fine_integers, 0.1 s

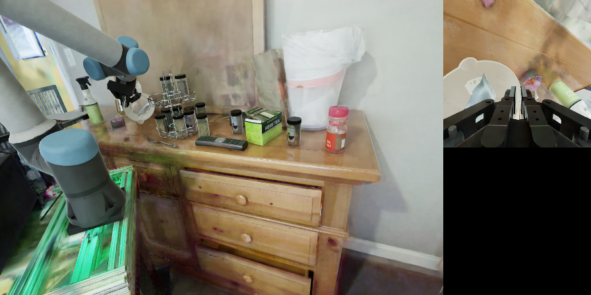R 105 463 138, -29 55 -79, -88 17 44, 7. Camera 224 -609 355, 24 86 -44, 94 -32 -12
10456,46305,13850,-17011,23284,9889,666

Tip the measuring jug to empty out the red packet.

10289,44850,13240,-16474,21844,11277,0
